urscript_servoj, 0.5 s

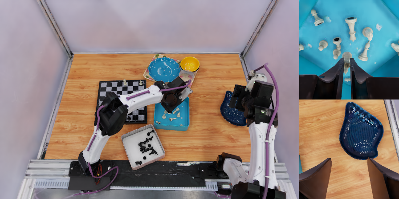R joints -15 52 56 -44 0 0, 254 -369 221, 73 -18 -65, -24 -97 0, 60. L joints -52 125 102 -44 0 1, 297 -76 58, 23 -31 -92, -80 -60 0, 9. Camera -169 11 958, 51 2 -86, 2 -100 -2
servoj([-0.2540, 0.9128, 0.9709, -0.7699, -0.0080, -0.0007]) # right
rq_move(78) # right
servoj([-0.9120, 2.1879, 1.7883, -0.7736, -0.0031, 0.0219]) # left
rq_move(227) # left

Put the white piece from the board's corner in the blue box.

servoj([-0.9148, 2.2114, 1.7596, -0.7524, -0.0083, 0.0110]) # left
rq_move(255) # left
